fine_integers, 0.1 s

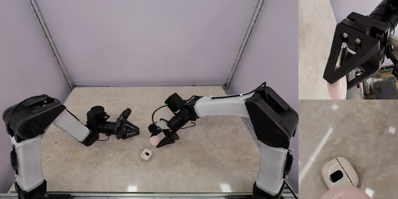R 227 -33 90, -28 70 -66, 90 43 7, 49. L 258 57 118, -8 -99 -9, -23 -6 97, 34. Camera -153 -16 674, 75 2 -67, 1 -100 -2
22724,-3324,9008,-12366,-20320,-6458,4948,25820,5664,11775,16378,-2550,1121,3369

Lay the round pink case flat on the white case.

22673,-3378,7842,-12120,-19786,-5824,652,25560,6245,11584,16462,-2610,933,3392
